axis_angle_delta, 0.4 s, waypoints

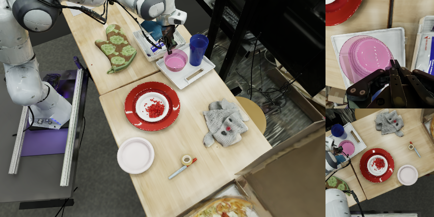R 585 205 83, 8 -20 -98, -42 88 -22, 3. Camera 504 -529 915, 3 45 -89, 100 -7 -1

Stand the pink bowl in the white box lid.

position: 1.1 -0.2 -2.8; rotation: -0.43 -0.76 -0.49 1.4; gripper: 0.0
